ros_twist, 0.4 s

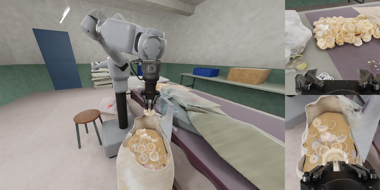R 18 -689 224, 9 16 -98, 88 -47 0, 11. L 297 425 228, 72 -36 -59, -42 -91 4, 88. Camera -176 -1035 471, 38 85 -37, 91 -40 1

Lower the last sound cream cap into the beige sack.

right_twist: {linear: {x: 0.001, y: -0.001, z: -0.059}, angular: {x: 0.00, y: 0.00, z: 0.00}}
right_gripper: {position: 0.005}
left_twist: {linear: {x: 0.000, y: 0.000, z: 0.000}, angular: {x: 0.00, y: 0.00, z: 0.00}}
left_gripper: {position: 0.088}
